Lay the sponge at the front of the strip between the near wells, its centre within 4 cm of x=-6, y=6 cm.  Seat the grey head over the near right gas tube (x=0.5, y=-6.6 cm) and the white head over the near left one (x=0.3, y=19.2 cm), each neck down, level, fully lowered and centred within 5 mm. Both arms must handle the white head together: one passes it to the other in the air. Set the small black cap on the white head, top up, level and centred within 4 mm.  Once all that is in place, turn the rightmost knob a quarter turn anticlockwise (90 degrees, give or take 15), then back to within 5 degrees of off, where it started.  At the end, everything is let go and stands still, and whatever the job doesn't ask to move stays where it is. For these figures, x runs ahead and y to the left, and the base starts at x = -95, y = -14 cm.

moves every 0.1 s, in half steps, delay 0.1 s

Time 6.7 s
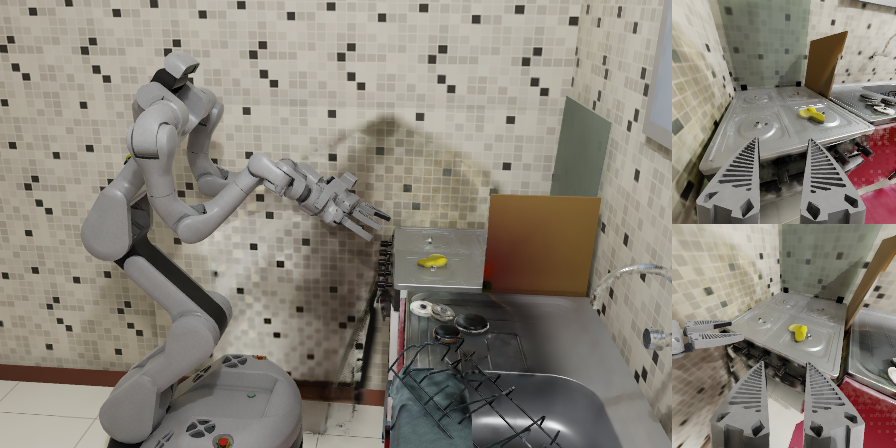C520 R527675712574560532538502408071e393652687 L547686764585540465461501408084e391651803 E500536

B522503500
B522503500
B522503500
B521503500
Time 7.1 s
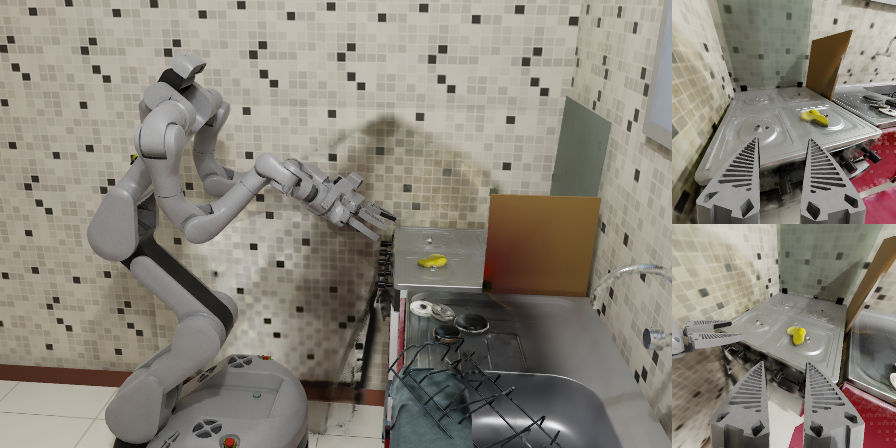C520 R532675712574560532538502408071e398652686 L552686763585540465461501408084e396651803 E500536

B521503500
B521503500
B521503500
B522503500
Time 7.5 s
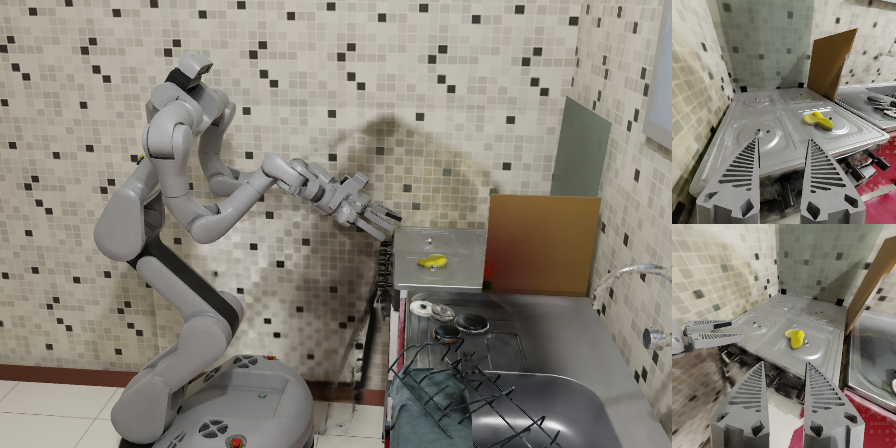C520 R537675711574560532538502408071e403652686 L557686763585540465461501408084e401651803 E500536

B522503500
B522503500
B522503500
B521503500
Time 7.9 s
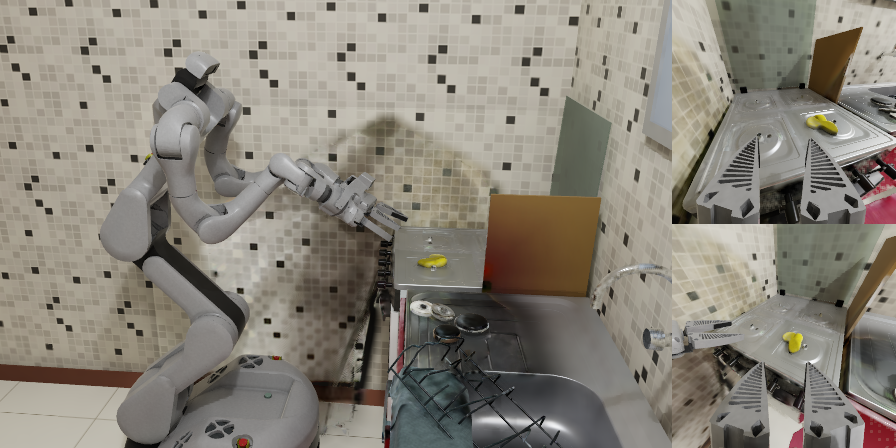C520 R542675711574560532538502408071e408652686 L562686763585540465461501408084e406651803 E500536

B521503500
B521503500
B521503500
B522503500
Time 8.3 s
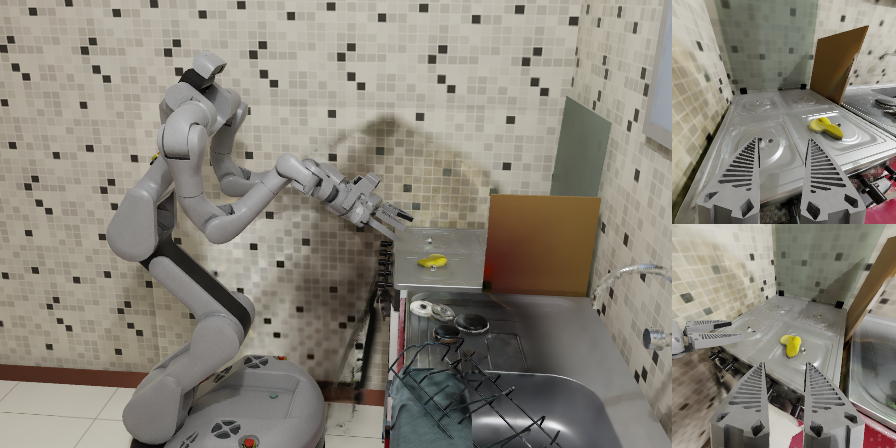C520 R547675711574560532538502408071e413652686 L567686762585540465461501408084e411651802 E500536

B522503500
B522503500
B522504500
B521504500
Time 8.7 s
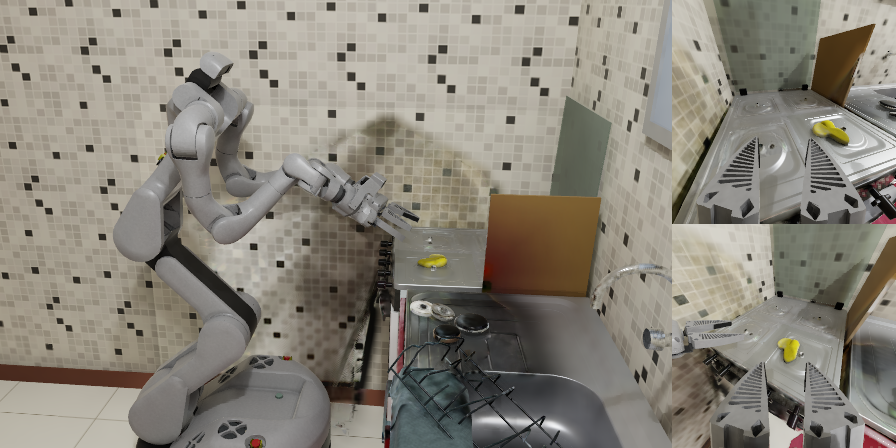C520 R552675711574560532538502408071e418652685 L572686762585540465461501408084e416651802 E500536

B521503500
B521503500
B521503500
B522503500
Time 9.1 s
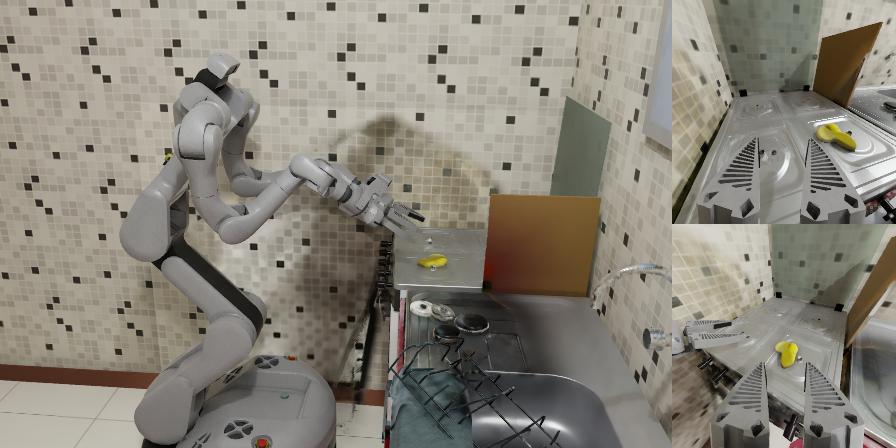C520 R557675711574560532538502408071e423652685 L577686762585540465461501408084e421651802 E500536

B522503500
B522503500
B522503500
B517503500
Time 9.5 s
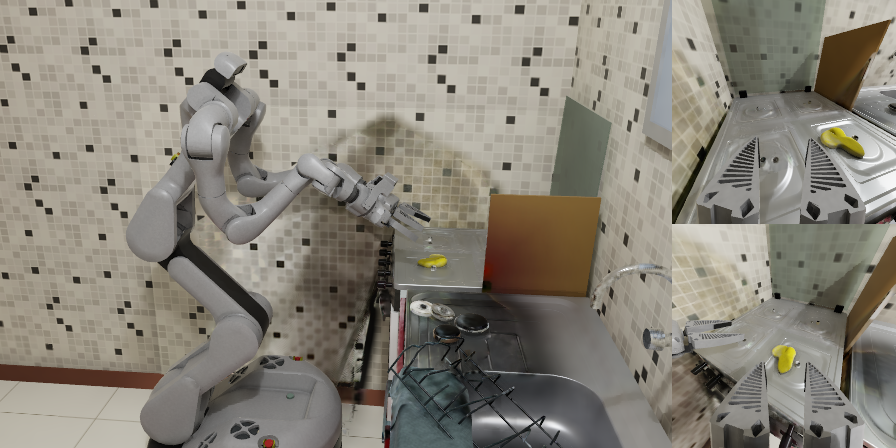C520 R562675710574560532538502408071e428652685 L582686762585540465461501408084e426651802 E500536

B512502500
B507502500
hold
hold
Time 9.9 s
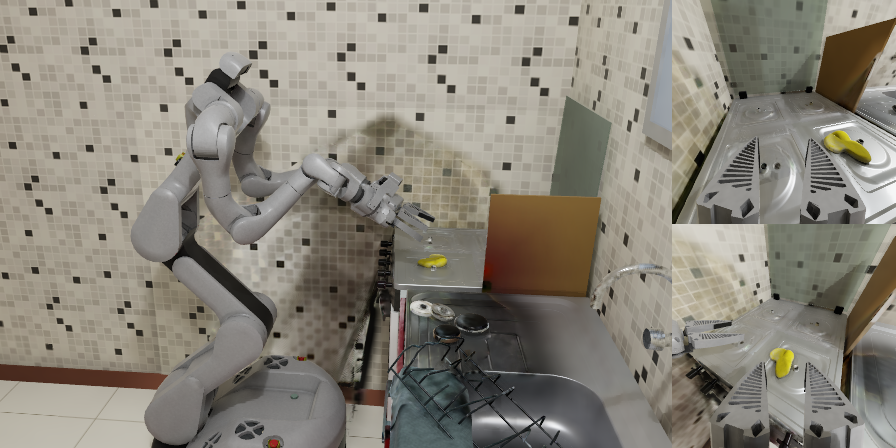C520 R565675710574560532538502408071e431652685 L585686762585540465461501408084e429651802 E500536

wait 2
R502502500e498500502
R508508503e500500502
R515514508498502498500e500500500
R523520509496504497500e502500498
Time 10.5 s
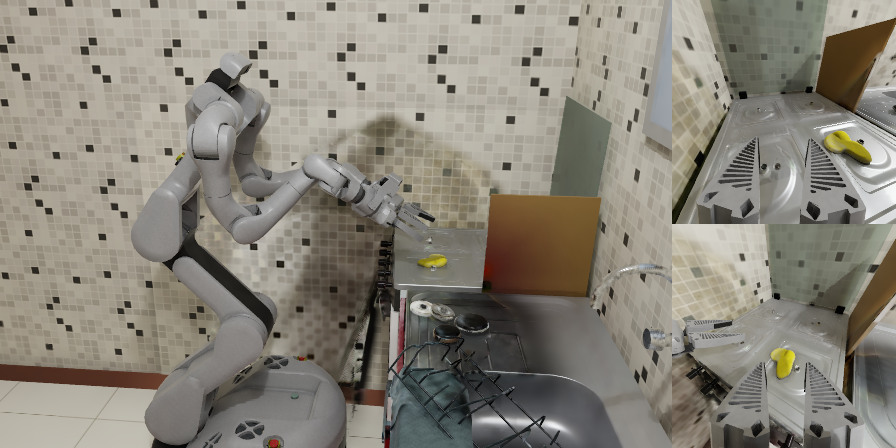C520 R566676711574560532538502408071e432652685 L585686762585540465461501408084e429651802 E500536

R526524513496504497500e502500498
R528526517498504496500e504500498
R528528517500506496500e504500498
R528530513500510498500e506500497
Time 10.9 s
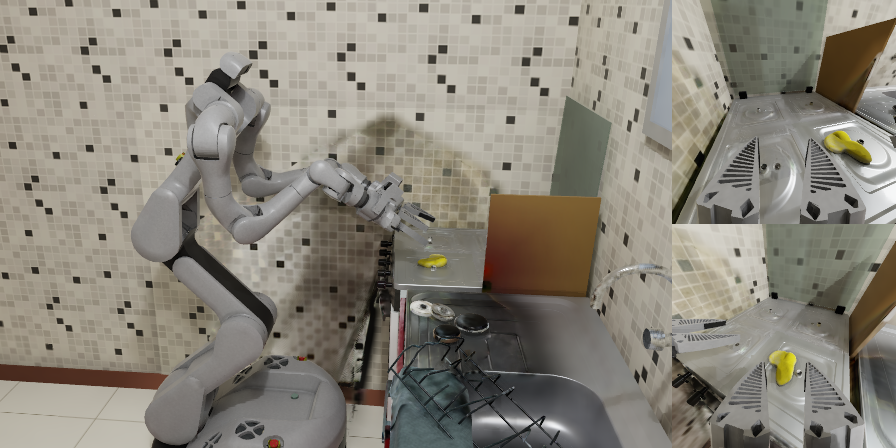C520 R571680715576559528535499407071e432652685 L585686762585540465461501408084e429651802 E500536

R525534507500512500500e508500497
R521532503500512500500e506500497
R516532500500514500500e504500498
R512530499502514502500e504500498
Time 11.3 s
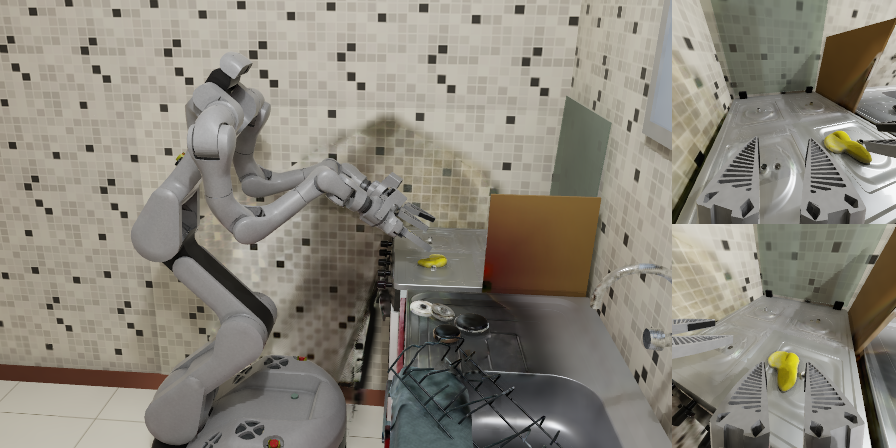C520 R575687718578559522528500404071e433652685 L585686762585540465461501408084e429651802 E500536

R508526497502510502500e504500498
R505520495502508502500e504500498
R503514494500506502500e504500498
R503506492e504500498
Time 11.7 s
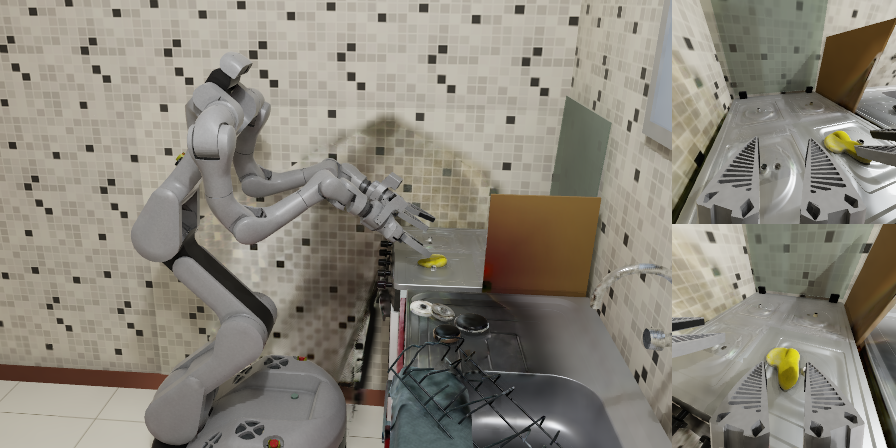C520 R576692718578560518521502402071e433652685 L585686762585540465461501408084e429651802 E500536

R503502496
R501502496
R501502496
R502502498
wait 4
R502514500500500500495
R504524501500500500495
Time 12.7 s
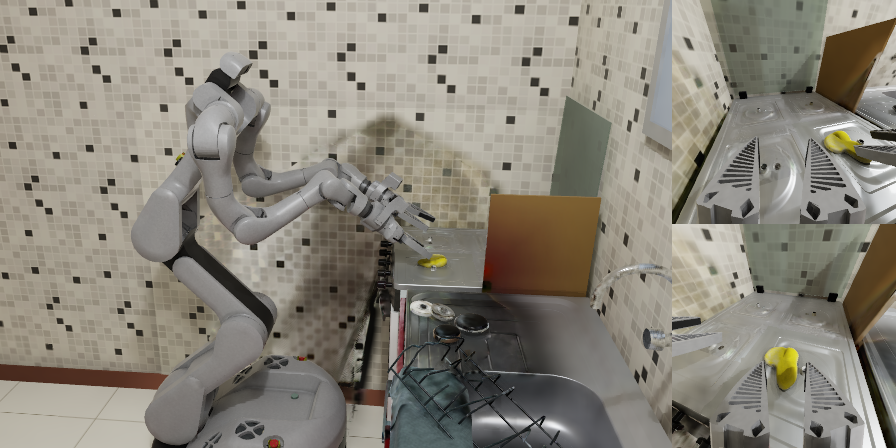C520 R576692718578560517520501402069e433652684 L585686762585540465461501408084e429651802 E500536

R502520502500500500494
R498524502500500502494
R498530502500500502494
R498532502e501510478
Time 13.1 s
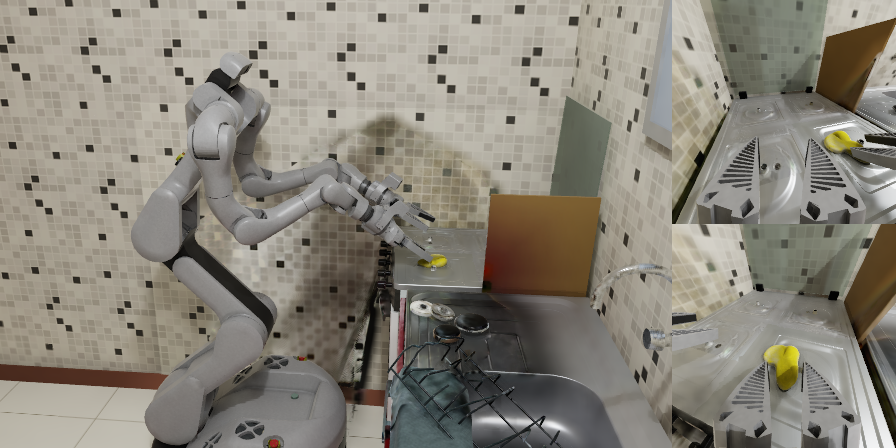C520 R577696718579559517520501402059e433652684 L585686762585540465461501408084e429651802 E500536

R496528500e501512476
R501516496
R500508504
R499504506500500500495
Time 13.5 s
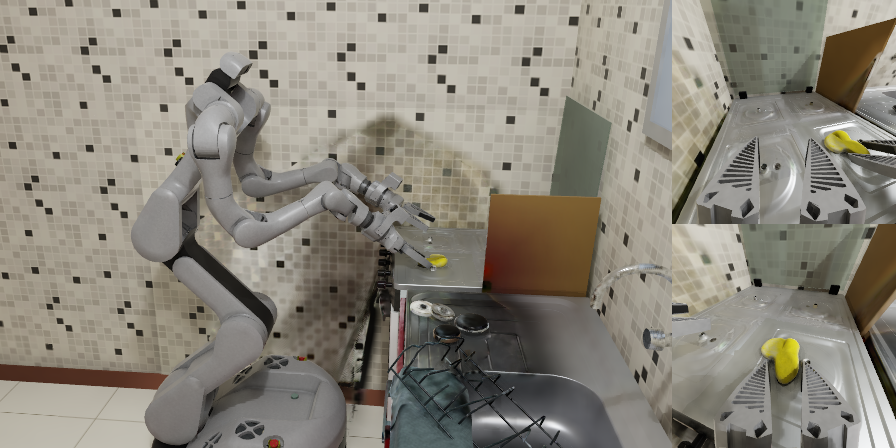C520 R577701717578560517520502402058e433654681 L585686762585540465461501408084e429651802 E500536

R499500506500500500495
R497500508500498500494e501504494
R497500508500498500494e501504492
R497502506500498500494
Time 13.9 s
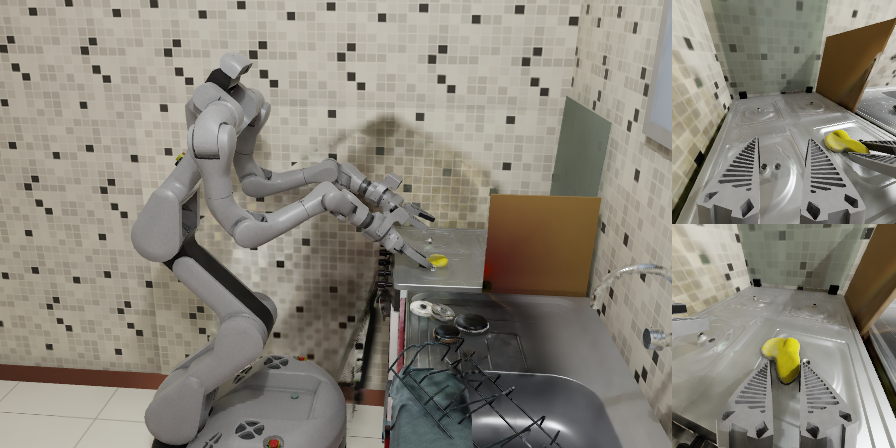C520 R577701717578560516519501402049e433654680 L585686762585540465461501408084e429651802 E500536

R499502506500498500494
R497500506500498500494
R497500506500498500494
R498502502500500500494
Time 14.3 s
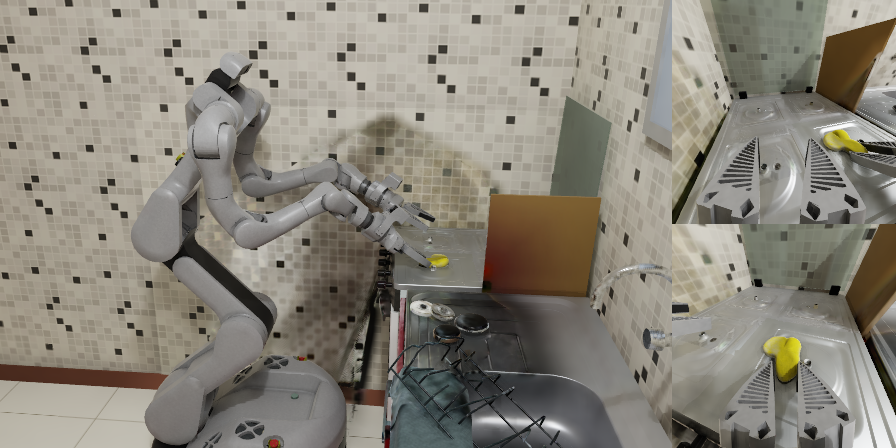C520 R577701718579560517520501402040e433654680 L585686762585540465461501408084e429651802 E500536

R500502502500500500494
R500500502500500500495
R500500500500500500495
R500492500500500500507
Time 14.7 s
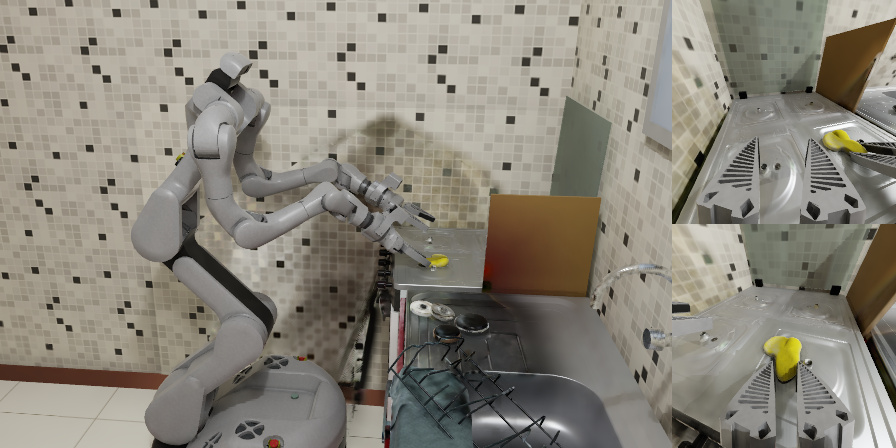C520 R577701718578560517520501402038e433654680 L585686762585540465461501408084e429651802 E500536

R500484500
R493470509500496502500
R488458516500490500500
R479456529502480500500e516510464
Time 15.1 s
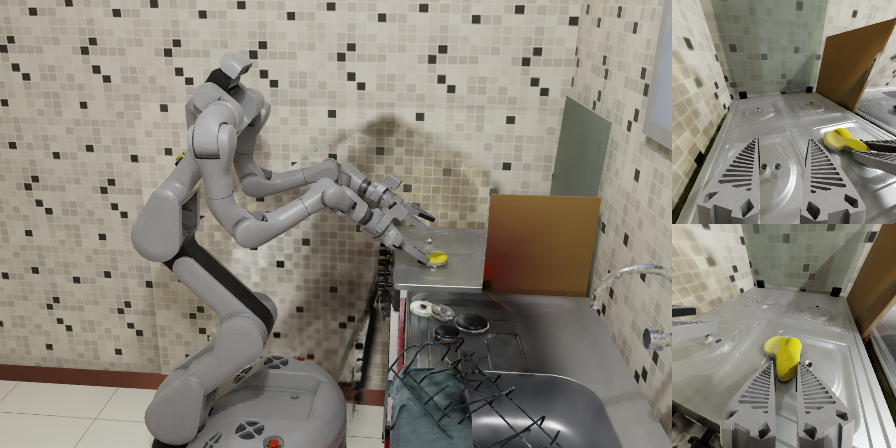C520 R575697719578560519522502403038e434654679 L585686762585540465461501408084e429651802 E500536

R472462534500472500500e520514451
R480470521496478499500
R486480514498486498500
R493490507500492500500
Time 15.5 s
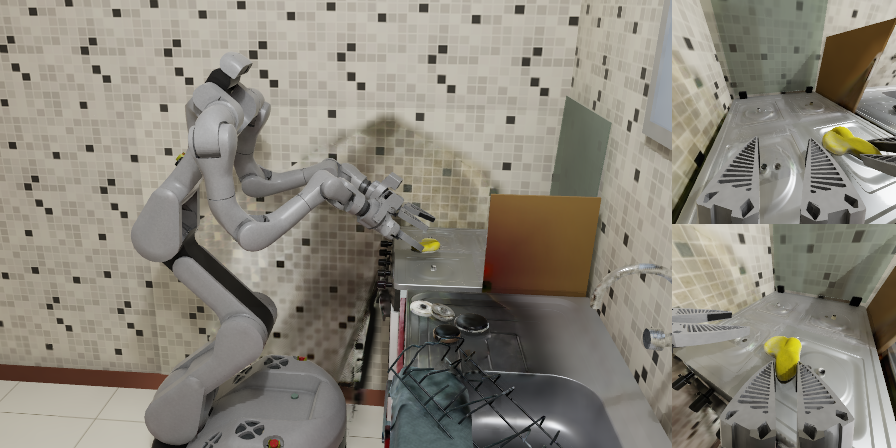C520 R570690726574560531537502407038e437656673 L585686762585540465461501408084e429651802 E500536

hold
R502498498
hold
hold
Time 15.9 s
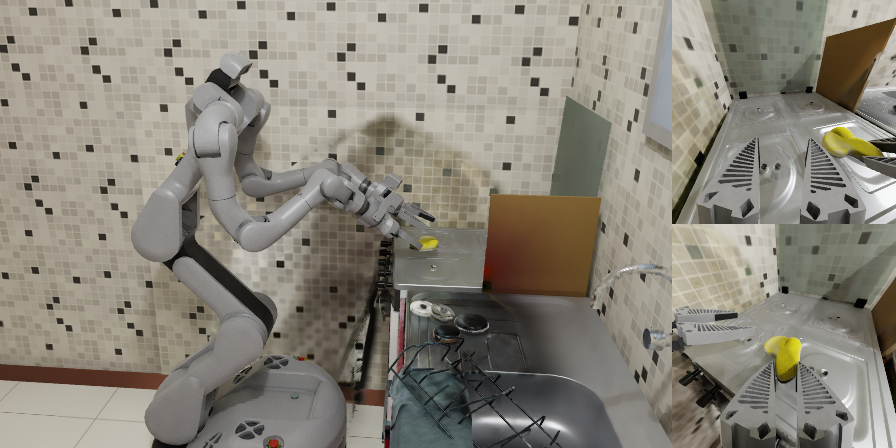C520 R570689727573560533540502408038e437656671 L585686762585540465461501408084e429651802 E500536

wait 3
R502498504500498498500e501502496
R503492522500494496500e510504481
R501484544501486490500e520504463
R502486552499482488500e527506444
R496498549499482490500e538502431
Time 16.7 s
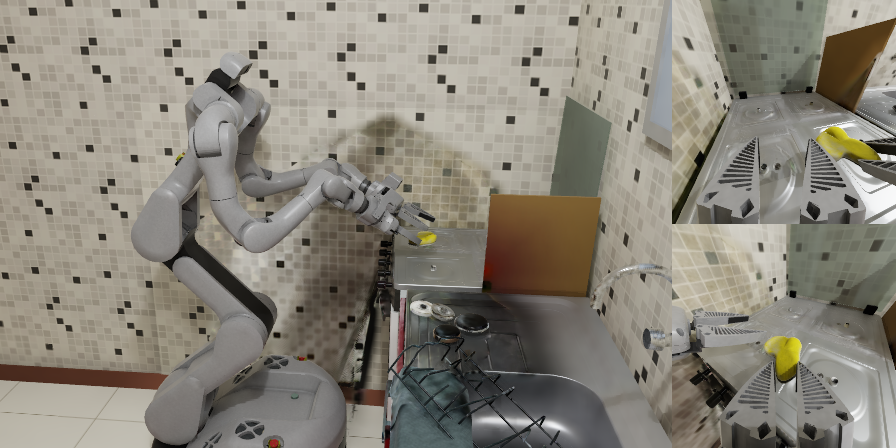C520 R569687734572557539546501411038e440657666 L585686762585540465461501408084e429651802 E500536

R494508535499484492500e540498420
R485522528500484498500e542492416 L499502494
R483532512500486504500e540486418 L496502486
R489534493503492506500e537482423 L496502484
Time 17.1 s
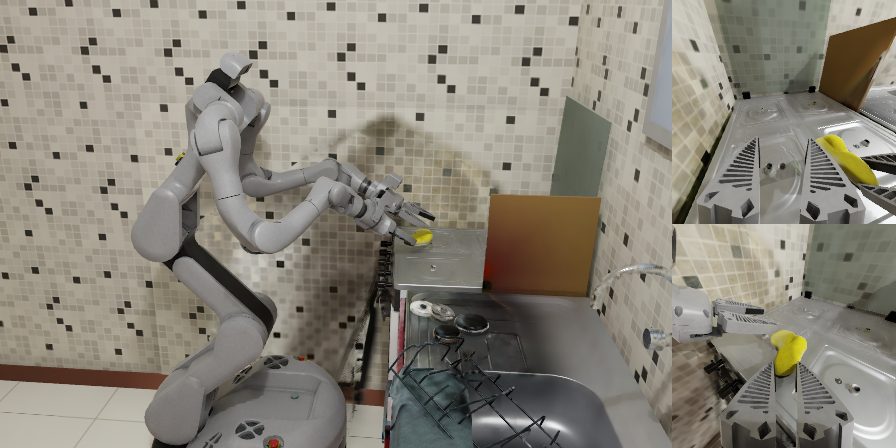C520 R565692740568557546556499417037e447656651 L586686764586540467463503407083e429651802 E500536

R498536470500500504507e528482430 L496504484
R507534459497504504500e521484445 L497504490
R508522467496504502507e514488468
R510508483e506496485
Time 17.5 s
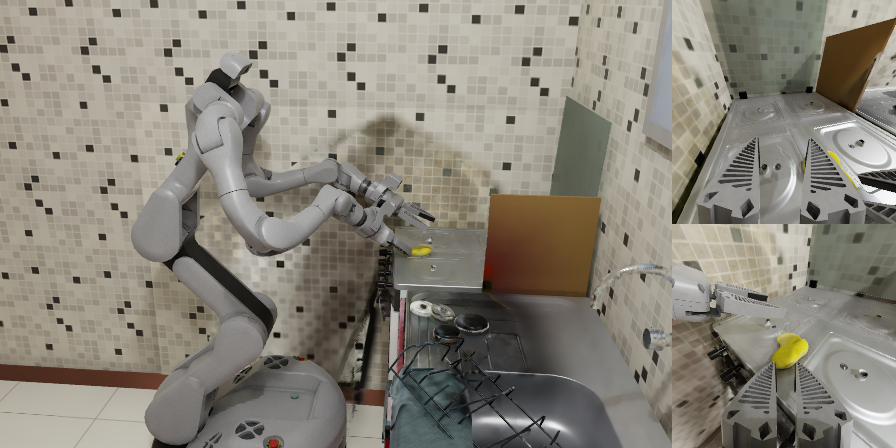C520 R562699737565560547558502418033e452653639 L586686762585540465461501408084e429651802 E500536

R503504494500502500507
hold
R502502500500502500507
hold
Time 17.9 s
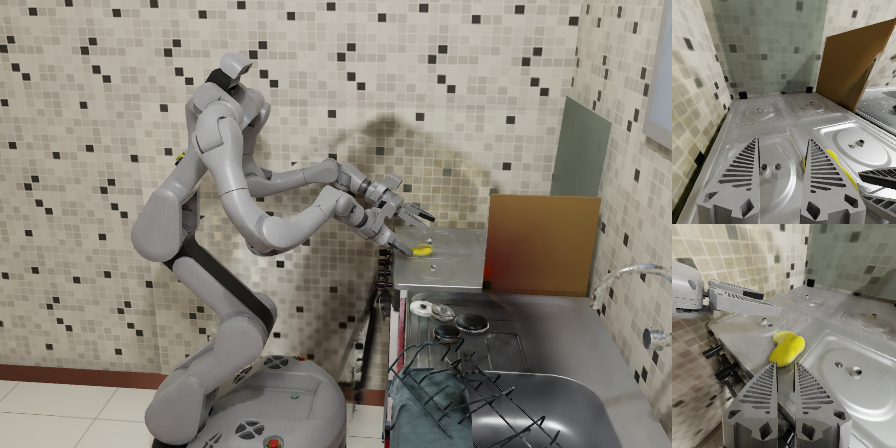C520 R563699735565560546557501418029e452652638 L586686762585540465461501408084e429651802 E500536

R500502502502500500507
hold
R500504500500500500507
R498504500
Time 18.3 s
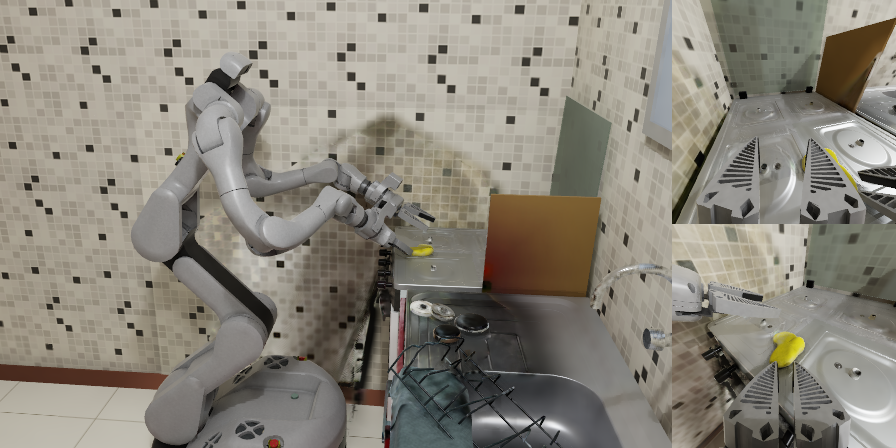C520 R563699735566559547557502418025e452652638 L585686762585540465461501408084e429651802 E500536

R500502500500500500507
hold
R500500500500500500507
hold
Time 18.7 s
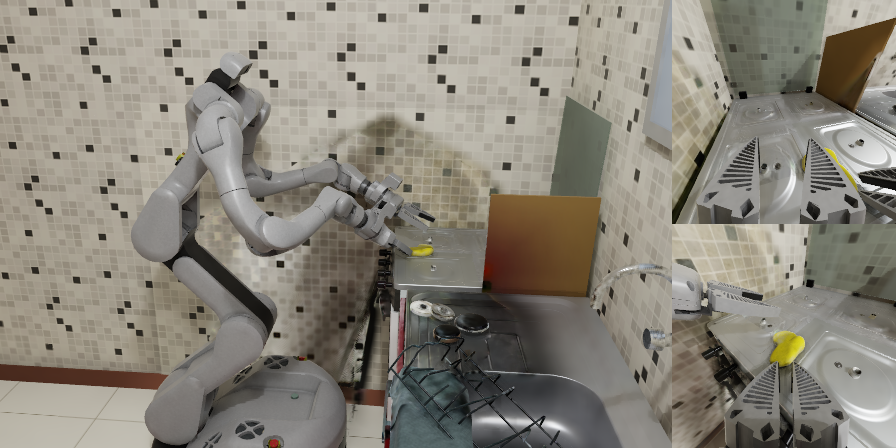C520 R563699735566560546557502418021e452652638 L585686762585540465461501408084e429651802 E500536

R500500500500500500507
hold
R500500500500500500507
hold
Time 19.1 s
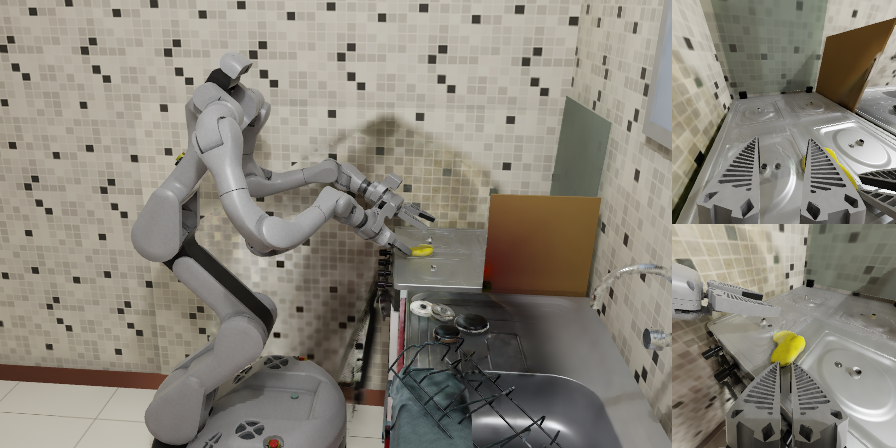C520 R563700735566560546557502418017e452652638 L585686762585540465461501408084e429651802 E500536

R500500500500500500507
hold
R500500500500500500507
hold
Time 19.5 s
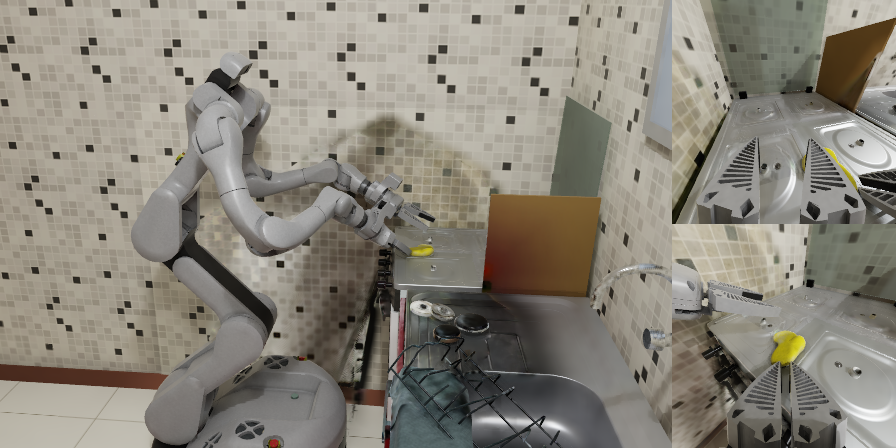C520 R563699735566560546557502418013e452652638 L585686762585540465461501408084e429651802 E500536

R500502500500500500507
hold
R500500500500500500507
hold
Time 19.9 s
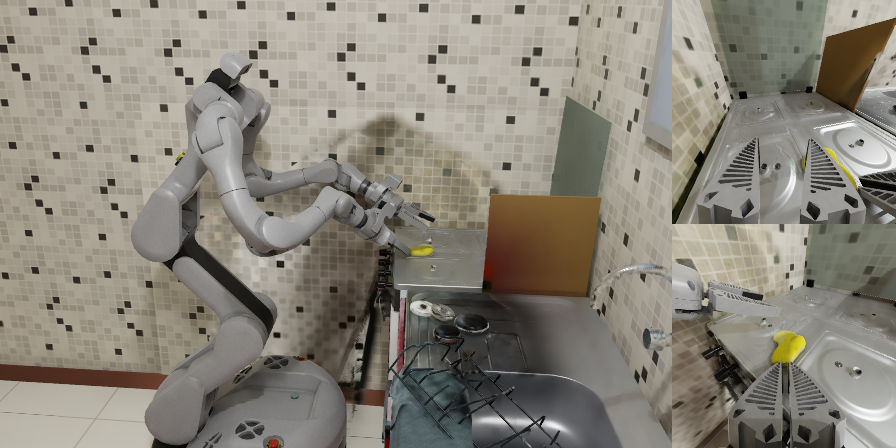C520 R563699735566559546557502418009e452652638 L585686762585540465461501408084e429651802 E500536

R500502500500500500507
hold
R502502500500500500507
R502500500500500500523
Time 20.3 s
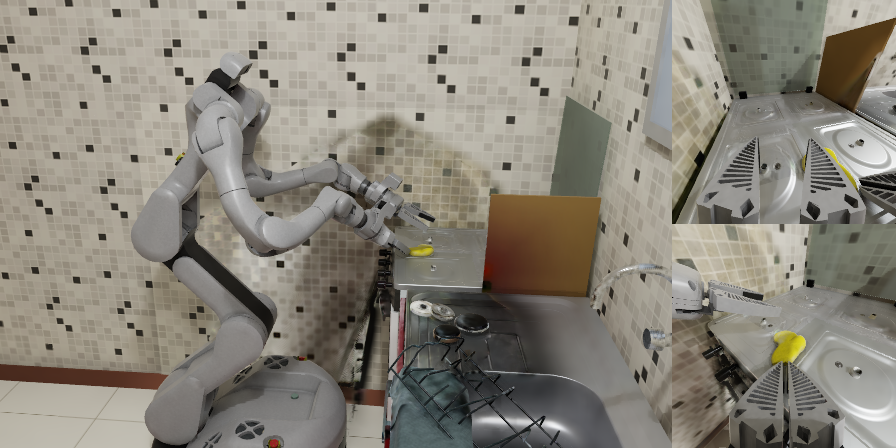C520 R563699735566559546557502418005e452652638 L585686762585540465461501408084e429651802 E500536

R502500500500500500524
R502500500500500500513
hold
hold
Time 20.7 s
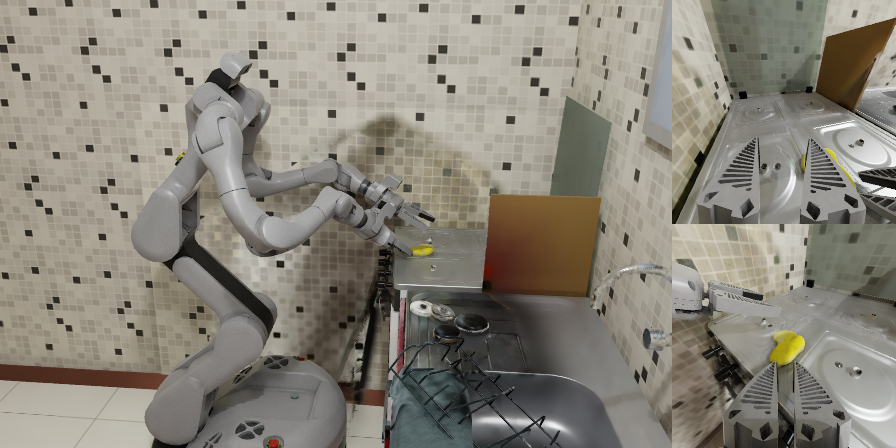C520 R563699735566559546557502418028e452652638 L585686762585540465461501408084e429651802 E500536

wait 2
R500482500
R500466500
R507442475498502502540
R512428452498504502540
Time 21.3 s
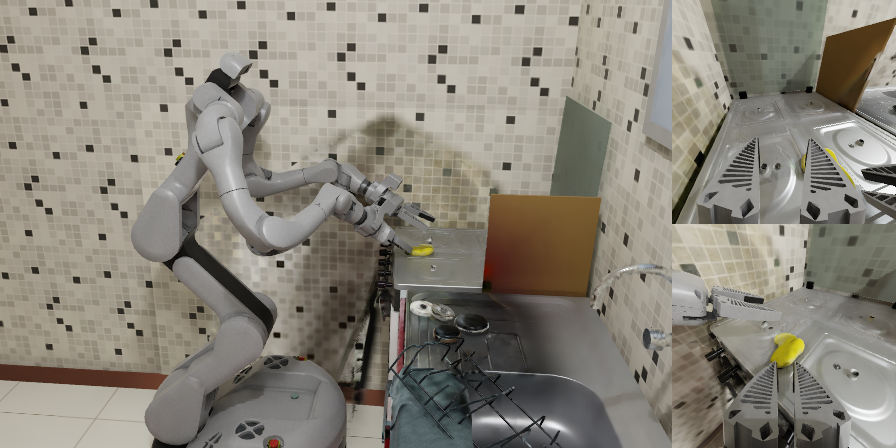C520 R563695734565560546556502418037e453652637 L585686762585540465461501408084e429651802 E500536

R517426425496506502538
R515434407497508504521
R516436403495508505510
R513440408495508505500
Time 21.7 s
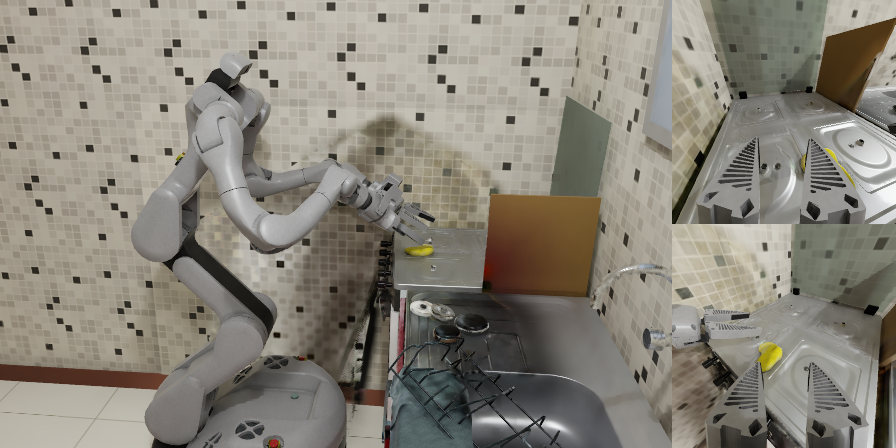C520 R566681719566562542552503415084e457649633 L585686762585540465461501408084e429651802 E500536

R515436407494508503500e534462445
R516436405494508503500e538450431
R531426389494510501500
R527426394494510503500
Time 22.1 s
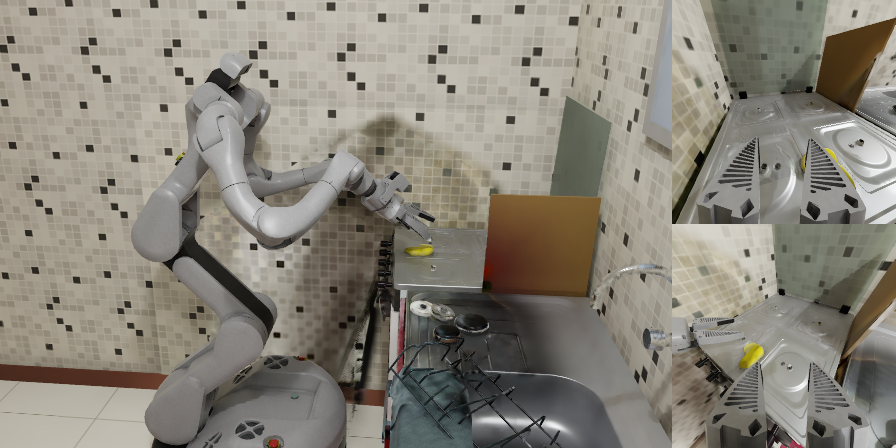C520 R568668702565566538547504412084e463642625 L585686762585540465461501408084e429651802 E500536

R520446415494508503500
R518456433496506500500e516442436
R509476463e507456445
R513482474
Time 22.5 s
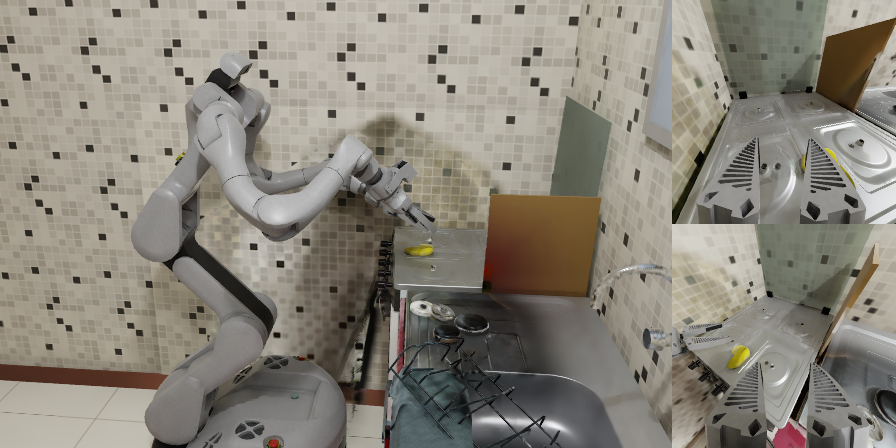C520 R571659687565568533543503410084e467634616 L585686762585540465461501408084e429651802 E500536

R500496498
R499498504
R499500504
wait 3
R500504500e500498496
R503518494500506504500e497494488
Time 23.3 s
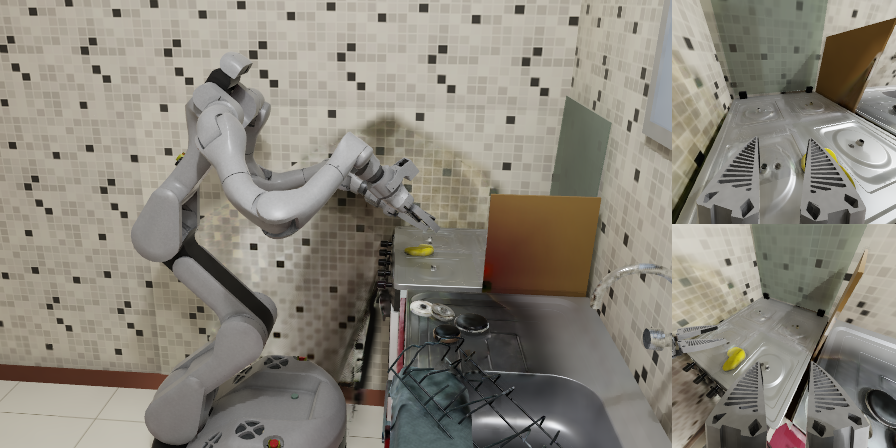C520 R572657686566568533542502410084e467631613 L585686762585540465461501408084e429651802 E500536

R509536475501514506500e491488477
R519550455503522508500e483480464
R520566433505528509500e476474455
R525570408505534509500e472470449
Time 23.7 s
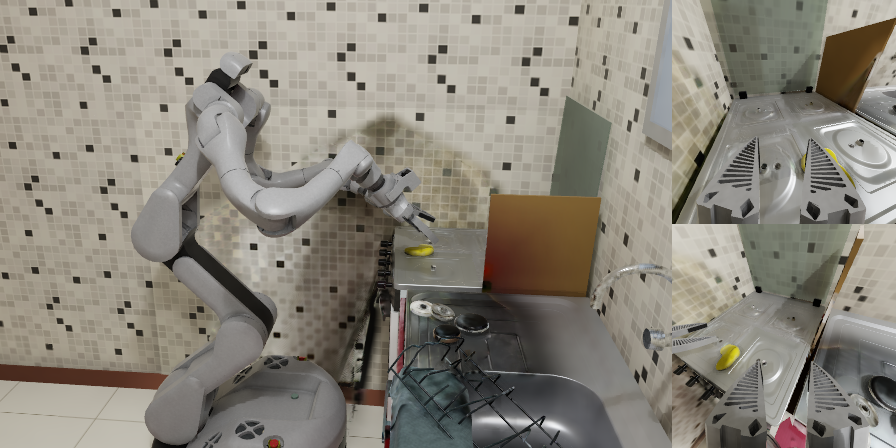C520 R572667682565571528533506406084e465629608 L585686762585540465461501408084e429651802 E500536

R524576384503538510500e467466448
R523574362503542508500e465462448
R519566348500544504500e462462450
R513556343498542500500e461466459
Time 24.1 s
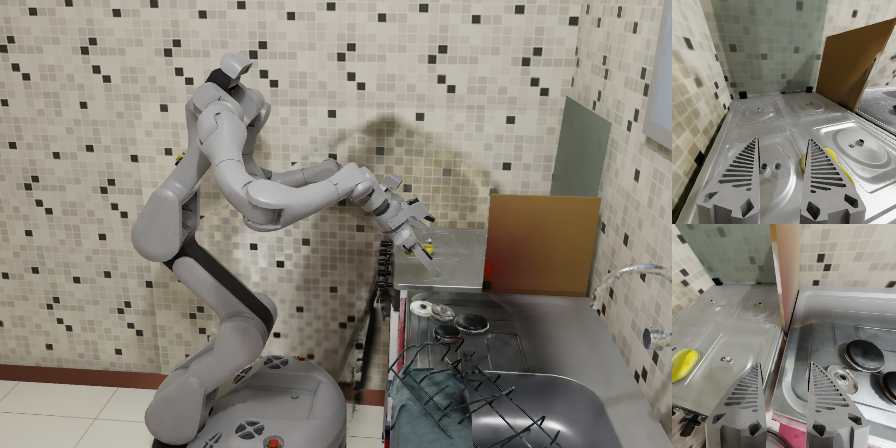C520 R575684660565575513507511401084e458623599 L585686762585540465461501408084e429651802 E500536

R508542356498538498500e464470466
R503530381498530498500e473476475
R505512423500518498500e484484484
R503502463500508500500e493492493
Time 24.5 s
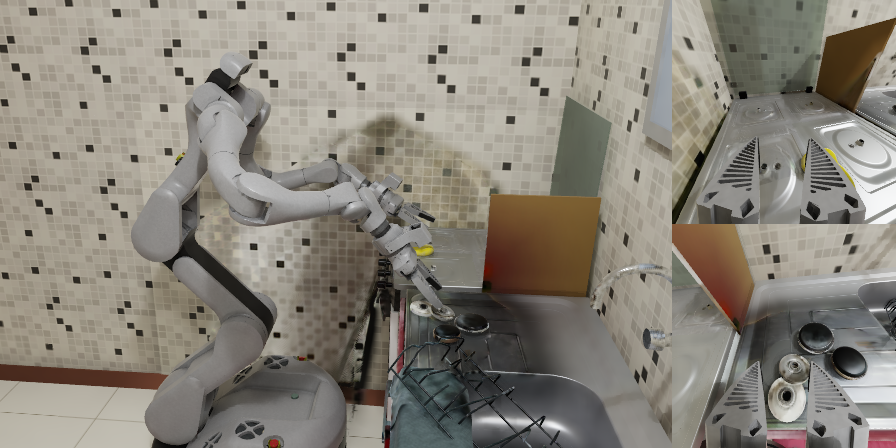C520 R575693636566575497484510402084e451618592 L585686762585540465461501408084e429651802 E500536

R502500486
R501500492
R501500494
R501500494
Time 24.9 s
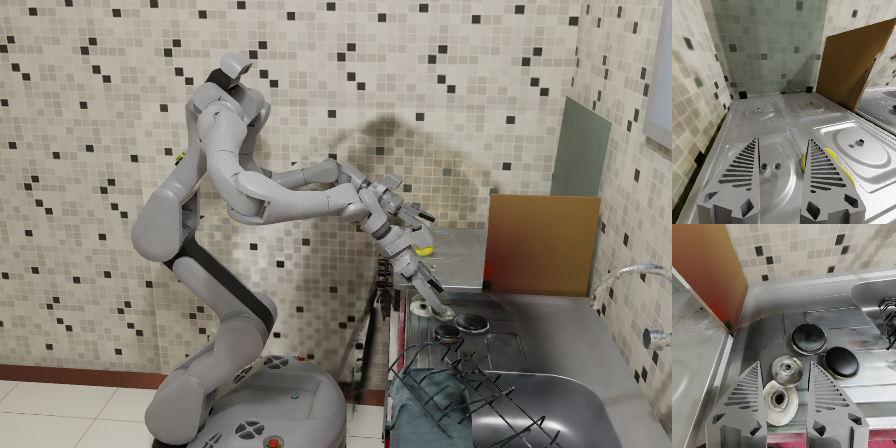C520 R575693634566575496482511402084e451617592 L585686762585540465461501408084e429651802 E500536

R501502494
hold
hold
hold
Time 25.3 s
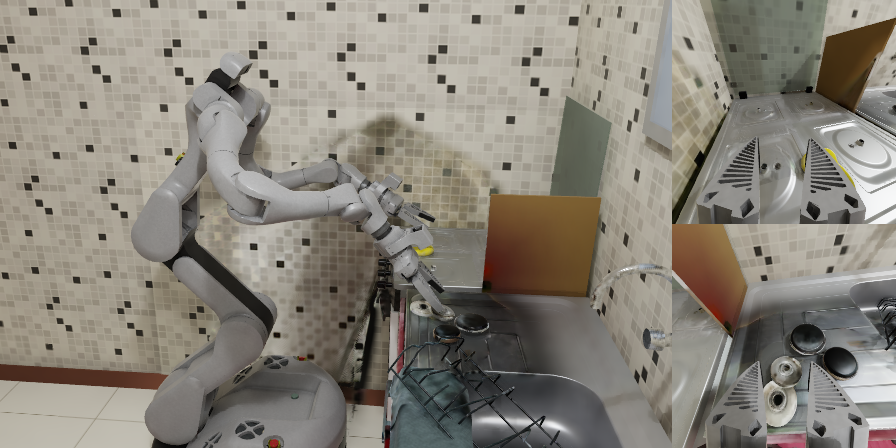C520 R575693633566575496482510402084e451617592 L585686762585540465461501408084e429651802 E500536

hold
R504512500
R510522501
R506522503
R503526506
R502532504
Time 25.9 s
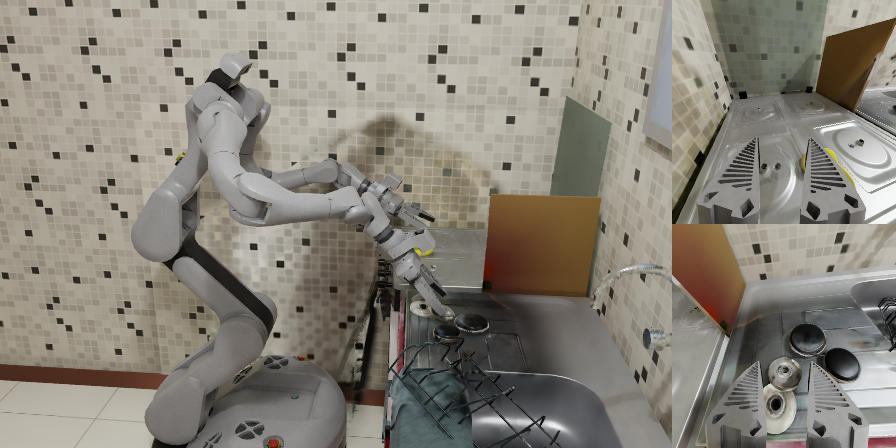C520 R577696632566575495482510402084e452618593 L585686762585540465461501408084e429651802 E500536

R500524504
R499520504
R500524504
R499522504
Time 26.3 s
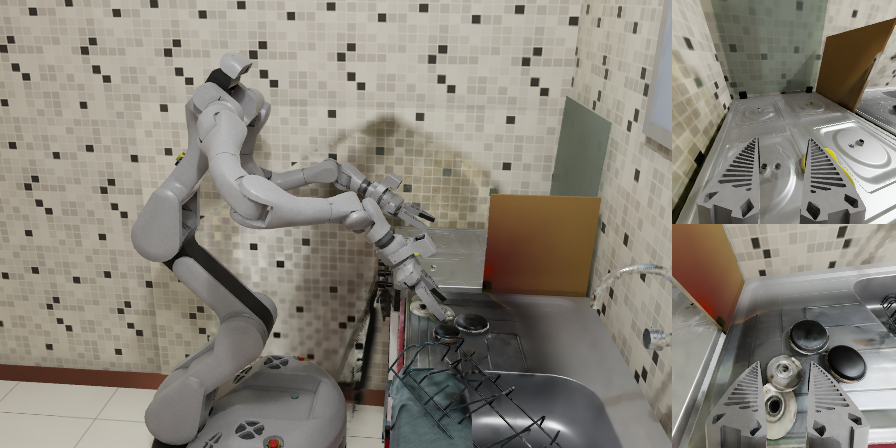C520 R577700632566575495482510402085e452619594 L585686762585540465461501408084e429651802 E500536

R499514504
R498508502500500500495
R498506502500500500495
R498506502502500500490
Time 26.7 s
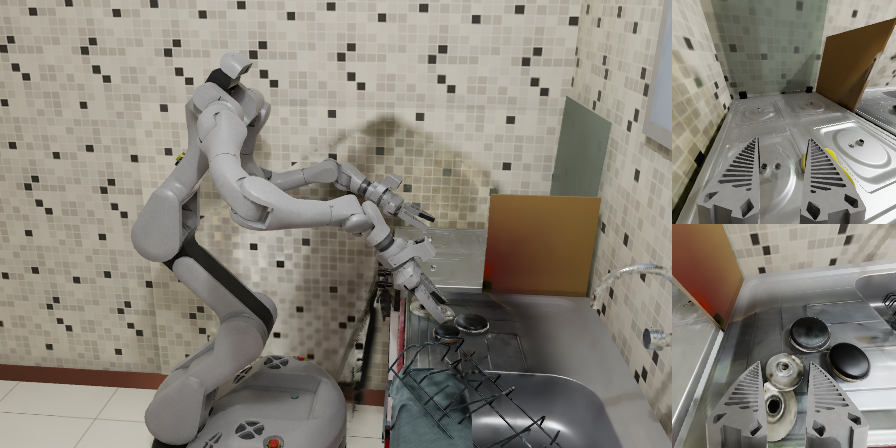C520 R577701633566575495482510402081e452620594 L585686762585540465461501408084e429651802 E500536

R498506502502500500490
R500506500500500500490
R500504500500500500490
R500502502500500500490
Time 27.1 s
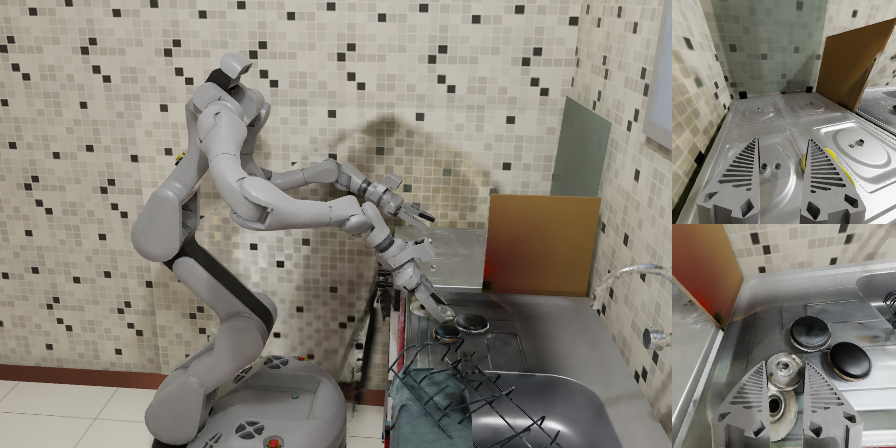C520 R577702633566575496482510402064e452620594 L585686762585540465461501408084e429651802 E500536

R500502502500500500490
R500502502500500500490
R500500502500500500495
R500500500500500500495
